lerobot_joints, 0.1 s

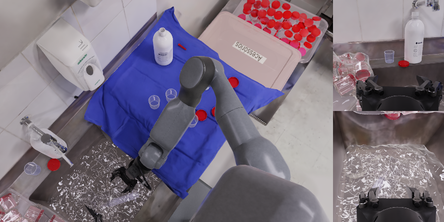R joints 26 58 -104 108 66 -14 12, 394 53 232, 25 55 -79, 97 -13 22, 65. L joints 97 -73 -34 -128 -12 19 2, 417 218 375, 95 -15 -29, -16 -99 -1, 89. Camera 148 26 1498, 21 -28 -94, -80 -60 0
{"right_j1.pos": 25.5, "right_j2.pos": 58.4, "right_j3.pos": -104.5, "right_j4.pos": 108.1, "right_j5.pos": 66.3, "right_j6.pos": -13.7, "right_j7.pos": 12.3, "right_grip.pos": 72, "left_j1.pos": 97.5, "left_j2.pos": -73.1, "left_j3.pos": -34.4, "left_j4.pos": -128.4, "left_j5.pos": -11.6, "left_j6.pos": 18.7, "left_j7.pos": 1.9, "left_grip.pos": 100}

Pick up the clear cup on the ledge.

{"right_j1.pos": 34.6, "right_j2.pos": 51.7, "right_j3.pos": -108.9, "right_j4.pos": 119.6, "right_j5.pos": 61.7, "right_j6.pos": -11.2, "right_j7.pos": 15.4, "right_grip.pos": 74, "left_j1.pos": 97.5, "left_j2.pos": -73.1, "left_j3.pos": -34.4, "left_j4.pos": -128.4, "left_j5.pos": -11.6, "left_j6.pos": 18.7, "left_j7.pos": 1.9, "left_grip.pos": 100}
